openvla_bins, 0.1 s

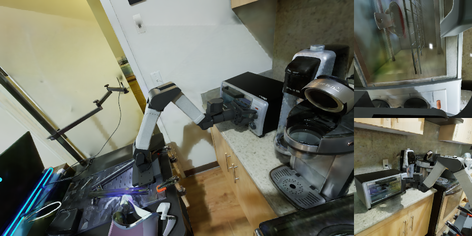R 368 -10 685, 97 -21 14, -7 -77 -63, 49. Camera 602, -29 -80 -53

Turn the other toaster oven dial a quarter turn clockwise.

128 128 128 129 128 128 86
